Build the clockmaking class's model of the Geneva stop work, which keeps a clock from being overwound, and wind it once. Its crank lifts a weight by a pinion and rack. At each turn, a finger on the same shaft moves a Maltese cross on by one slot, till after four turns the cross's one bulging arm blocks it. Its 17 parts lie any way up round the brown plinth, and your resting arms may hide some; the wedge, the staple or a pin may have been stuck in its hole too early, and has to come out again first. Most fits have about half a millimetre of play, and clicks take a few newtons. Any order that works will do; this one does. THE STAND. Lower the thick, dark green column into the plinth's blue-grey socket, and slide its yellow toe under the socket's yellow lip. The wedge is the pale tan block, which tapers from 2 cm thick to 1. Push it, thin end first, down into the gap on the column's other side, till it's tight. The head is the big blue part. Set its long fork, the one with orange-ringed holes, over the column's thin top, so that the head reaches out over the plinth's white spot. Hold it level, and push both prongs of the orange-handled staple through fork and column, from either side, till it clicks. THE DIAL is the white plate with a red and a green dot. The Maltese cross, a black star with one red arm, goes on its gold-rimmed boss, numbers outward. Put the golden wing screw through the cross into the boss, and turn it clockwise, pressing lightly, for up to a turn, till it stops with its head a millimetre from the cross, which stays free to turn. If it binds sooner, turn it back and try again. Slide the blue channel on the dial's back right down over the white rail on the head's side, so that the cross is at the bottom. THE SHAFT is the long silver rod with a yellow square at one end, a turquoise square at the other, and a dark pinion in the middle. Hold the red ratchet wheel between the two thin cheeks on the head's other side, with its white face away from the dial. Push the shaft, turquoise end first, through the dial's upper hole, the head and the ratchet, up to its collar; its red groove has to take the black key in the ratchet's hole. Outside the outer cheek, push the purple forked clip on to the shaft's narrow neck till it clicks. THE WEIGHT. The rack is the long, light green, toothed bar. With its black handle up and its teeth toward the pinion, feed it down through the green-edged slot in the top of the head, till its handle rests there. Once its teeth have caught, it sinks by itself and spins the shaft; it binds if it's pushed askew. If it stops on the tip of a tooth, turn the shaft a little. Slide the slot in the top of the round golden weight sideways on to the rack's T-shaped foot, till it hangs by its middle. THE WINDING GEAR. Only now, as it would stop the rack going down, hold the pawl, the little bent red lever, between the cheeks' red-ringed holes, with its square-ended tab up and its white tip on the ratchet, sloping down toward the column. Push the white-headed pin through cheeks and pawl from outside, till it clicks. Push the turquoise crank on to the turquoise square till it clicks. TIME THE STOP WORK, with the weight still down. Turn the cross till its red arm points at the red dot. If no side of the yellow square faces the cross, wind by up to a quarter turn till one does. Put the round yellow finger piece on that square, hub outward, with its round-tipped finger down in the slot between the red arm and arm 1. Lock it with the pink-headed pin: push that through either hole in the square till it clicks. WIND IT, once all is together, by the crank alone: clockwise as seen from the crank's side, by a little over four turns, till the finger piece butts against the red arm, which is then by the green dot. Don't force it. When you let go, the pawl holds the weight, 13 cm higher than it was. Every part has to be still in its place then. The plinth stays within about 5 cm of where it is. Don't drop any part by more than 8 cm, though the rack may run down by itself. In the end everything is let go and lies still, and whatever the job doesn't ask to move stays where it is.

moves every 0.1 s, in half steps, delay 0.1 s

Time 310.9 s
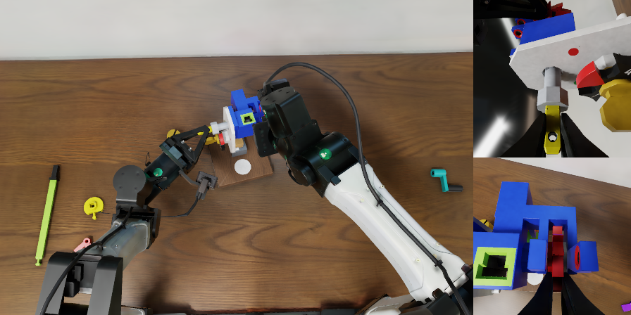C568 R518672339479574564596502529007 L486673334569490572493598521011

R504502499 L508500501
L508500501
L508500501
L508500501
L511500501
L514500501
L513500503
L513500503
L513500503
L513500503
L513500503
L513500503
L513500503
L513500503
L513500503
L513500503
L513500503
L513500503
L513500503
L510500500
L507500499
L503500500
L499500498
L496500498
L493500498
L490500498
L489500496
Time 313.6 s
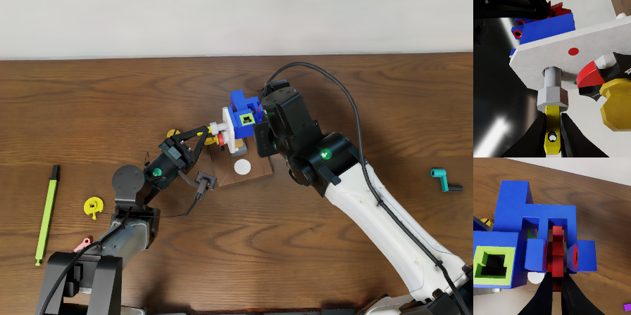C568 R517673338478574563596503529007 L486673334570490571492597521011

R503498503 L492500496
R503498503 L493500495
R503498503 L493500495
R503498503 L493500495
R503498503 L493500495
R503498503 L493500495
R503498503 L495500497
R503498503 L495500497
R503498503 L495500497
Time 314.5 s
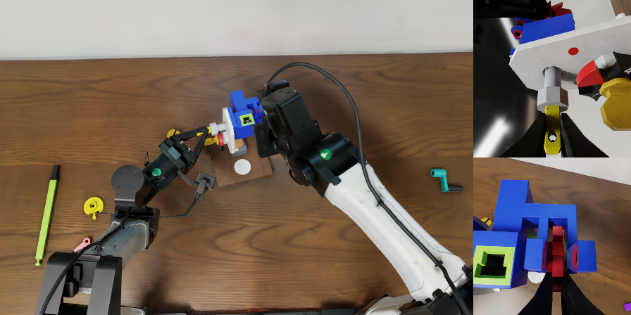C568 R517673338478574563595503530007 L486673334570490571492598521011

R504498505 L496500495
R504498505 L495500497
R503498503 L495500497
R503498503
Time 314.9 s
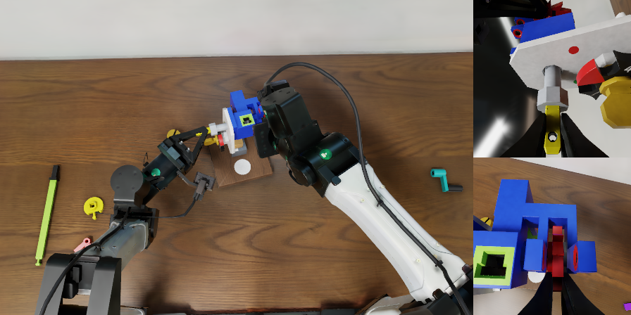C568 R517673338478574563595503530007 L485673334570490571492598521011

R504498505
R503498503
R503498503
R503498503
R503498503
R497496500 L507500502499500498490
R493494495504502499493 L513500503499500496490
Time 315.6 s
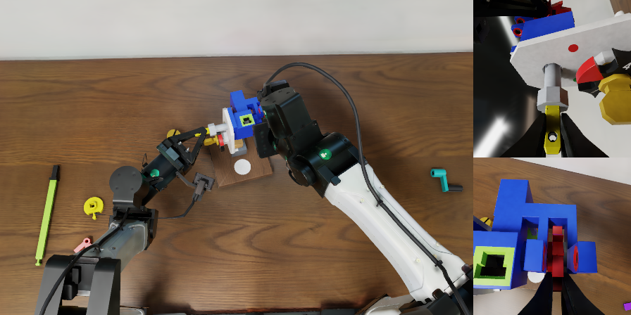C568 R517673338478574563595503530007 L485673334569490571492598520011

R495494497495502497493 L510498502
R499494498485500494493 L508500504
R497492500478500495493 L508498504
R497494500477498498493 L507498505
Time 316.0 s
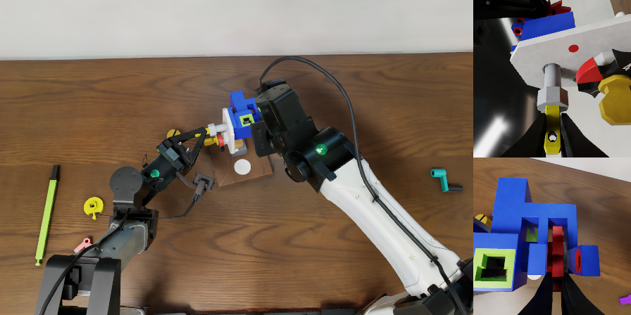C568 R517672338482578560596500528007 L485673333569490572493598520011

R497496503480498501493 L507498505
R495498504483498501493 L507498505
R495498507487498503493 L507500505
R494498508491498505493 L505498503
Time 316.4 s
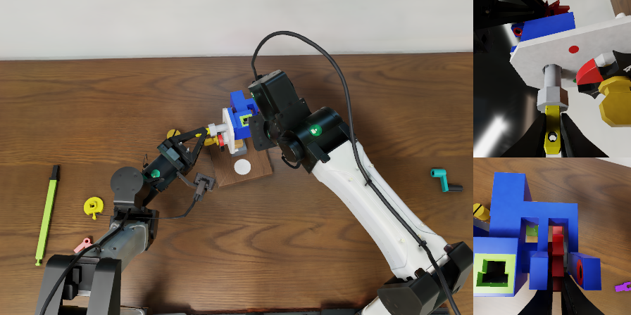C568 R517672338486584552596499528007 L485673334569490572493598520011

R494498505497498505493 L503498503
R491496505501498507493 L503498503
R493496504508498509493
R493494501513498510493
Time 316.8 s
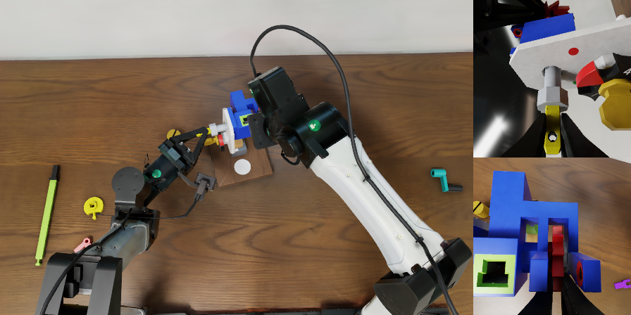C568 R517672339486584552596499528007 L486674334569490572494598520011

R495496497520498512493
R496496493523498512493
R498500488526498510493
R499502486526498510493
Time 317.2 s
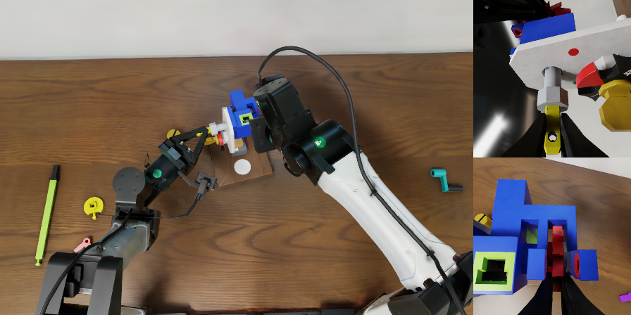C568 R517672339481576562596502527007 L486673334568490572494598520011

R499504486525496508493
R497506484525496508493
R497508487522496505493
R498510488519496505493
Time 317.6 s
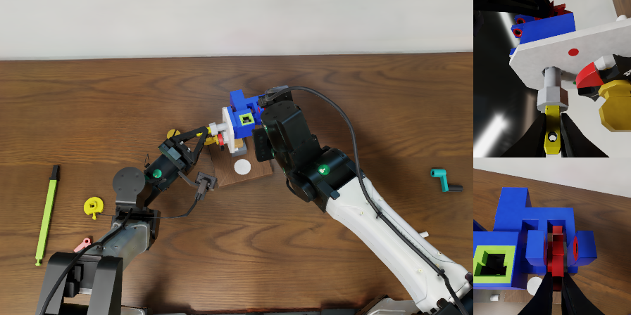C568 R517673338478565573596503526007 L486673334568490572494598520011

R495508491513494503493
R495510494508494501493
R496508498504494499493
R498506501499496498493
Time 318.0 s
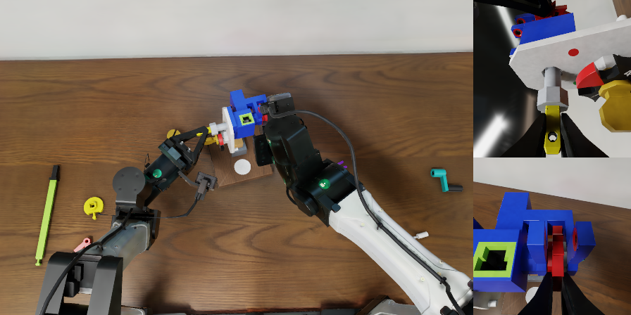C568 R517673338477558578596503527007 L486673334568490572494598520011

R498502501493496498493
R497498503489496496493
R497496503483496495493
R497494500479494496493
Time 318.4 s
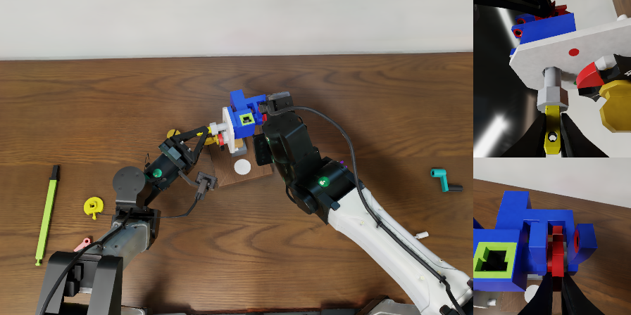C568 R517673338478561576596501527007 L486673334569490572494598520011

R497494500475494497493
R496494501473496499493
R496496501482496500493
R496496501490498503493
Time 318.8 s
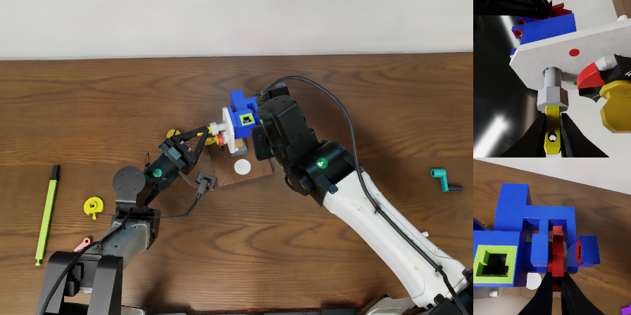C568 R517672338481571568596500527007 L486673334569490572494598520011

R497498500494496505493
R497500500497496505493
R497500500497496505493
R497500500495496504493
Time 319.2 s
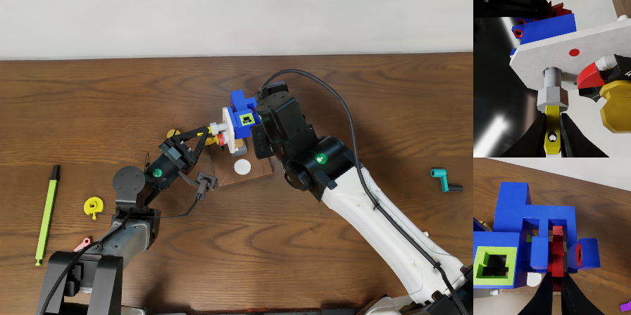C568 R517672338481572566596500527007 L486673334569490572494598520011

R497500500495496504493
L501500502
L504500502
L507500502
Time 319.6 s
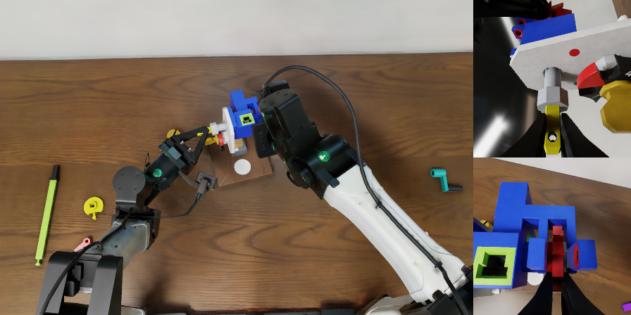C568 R517672338479573565596502528007 L486673334569490572494598520011

L510500502
L510500502
L510500502
L508500504
L510500502
L510500502
L508500504
L508500504
L508500504
L508500504
L508500504
L508500504
L508500504
L508500504
L514500504
L519500505
L523500507
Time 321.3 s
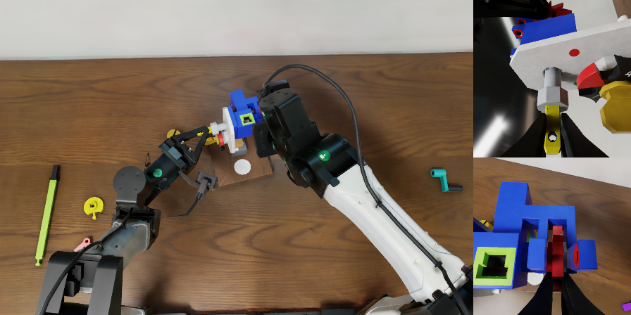C568 R518672338480573565596502528007 L486673334569489572494598520011

R497502497 L525500508
R495502497 L526500510
R493502495 L529502510
R492502494 L532502510
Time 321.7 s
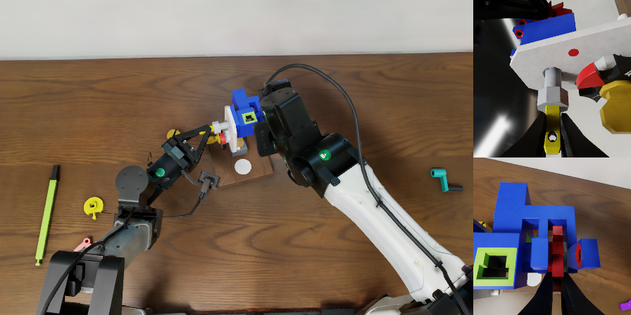C568 R518672339481573565596501527007 L487673335568489572493597522011

R491504495 L533504509
R492504494 L535506508494504499490
R492504494 L538506505494508499490
R491506492 L534508503494506499490
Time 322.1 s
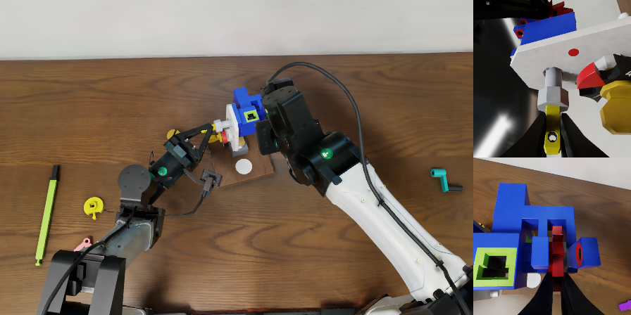C568 R519672340481573566597502526007 L488672335568489573492597522011

R490506490 L528510503493506498490
R490506490 L524510504493504498490
R490506490 L519510505493502498490
R491506492 L519510505493502498490
R491506492 L519510505493502498490
R491504492 L519510505493502498490
R491506492 L519510505493502498490
R491504492 L519510505493502498490
R492504494 L519510505493502498490
R492504494 L519510505493502498490
R492504494 L519510505493502498490
R492504494 L519510505493502498490
R492504494 L519510505493502498490
R492504494 L519510505493502498490
R492504494 L519510505493502498490
R492504494 L519510505493502498490
R492504494 L517510505493502498490
R492504494 L514510501493502498490
R492504494 L510510502493502498490
R492504494 L504510502493502498490
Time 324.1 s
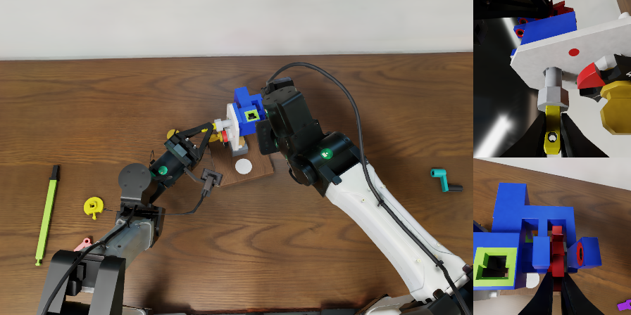C568 R519672340482573566597501525007 L488672335568489572492597522011

R492504494 L501510502493502498490
R493504495 L500510500493500498490
R495502497 L497510500
R496502498 L496508498
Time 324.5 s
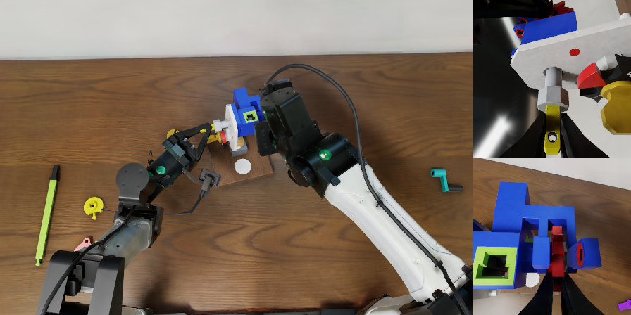C568 R519672339482573566597501526007 L488672335569489572493597522011

R497502497 L493508498
L492508496
L490508498
L489508496
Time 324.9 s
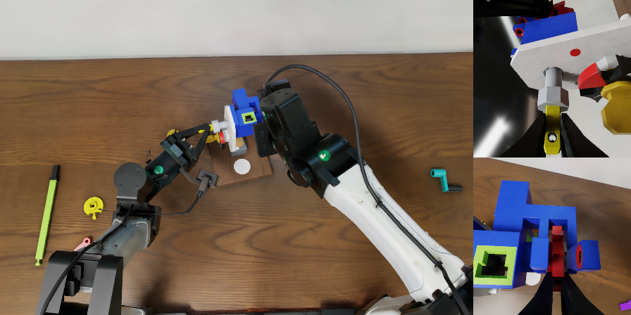C568 R518672339481573565596501527007 L487672335569490571493598521011

L492506496
R504500502 L492506496
R505498503 L493506498
R505498503 L495506497
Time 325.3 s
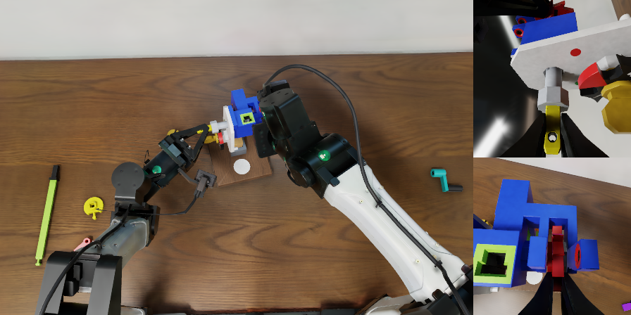C568 R517673338479574564596502529007 L486673335570490571493598520011

R511496507503506497493 L493502498
R511496507503506497493 L493502498
R511496507503506497493 L493502498
R511496507503506497493 L493502498
